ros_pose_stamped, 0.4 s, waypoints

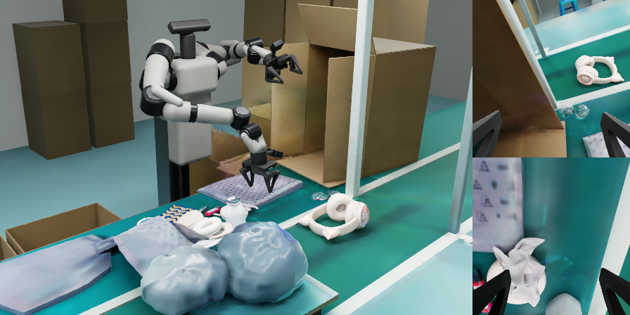R 448 -50 106, 1 9 -100, 99 13 3, 80. L 280 261 415, 93 -3 -37, -14 -95 -28, 89. Camera 1647 -1211 818, -71 62 -34, 66 75 0
right_pose: {position: {x: 0.4476, y: -0.0501, z: 0.1056}, orientation: {x: -0.657, y: -0.752, z: -0.038, w: 0.023}}
right_gripper: {position: 0.0804}
left_pose: {position: {x: 0.2801, y: 0.2609, z: 0.4149}, orientation: {x: -0.815, y: 0.138, z: -0.558, w: 0.077}}
left_gripper: {position: 0.0894}

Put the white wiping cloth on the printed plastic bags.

right_pose: {position: {x: 0.4241, y: -0.0692, z: 0.1041}, orientation: {x: -0.654, y: -0.756, z: -0.020, w: 0.008}}
right_gripper: {position: 0.0897}
